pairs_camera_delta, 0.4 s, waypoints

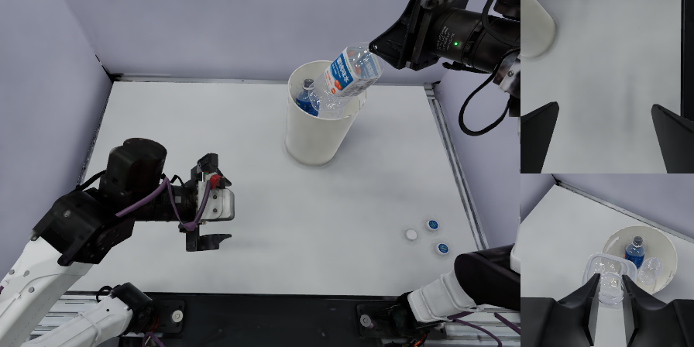R 196 -211 479, -54 -54 64, 84 -39 37, 22. L -64 67 563, 84 9 54, 5 97 -25, 93. Camera 799, 1 -47 -88

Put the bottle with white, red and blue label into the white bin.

R: position x=+10 y=-18 z=+17 rotation rx=+1.9 ry=+5.4 rz=-0.8 grip=-22 | L: position x=+0 y=+0 z=-1 rotation rx=+0.0 ry=+0.4 rz=+0.2 grip=+1
